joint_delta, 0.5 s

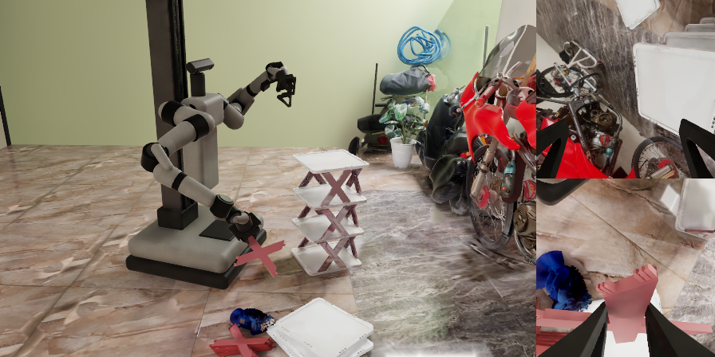R joints 9 79 -5 -106 -28 -55 -42, 324 -286 323, 3 51 -86, 59 68 43, 29. L joints 42 82 106 -127 47 -32 -86, 312 222 750, 49 -52 -70, -35 62 -70, 89. Camera 908 -1721 1124, -32 88 -34, 94 34 0

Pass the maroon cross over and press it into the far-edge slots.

R314429327584827334314471 L517548434557653674483500
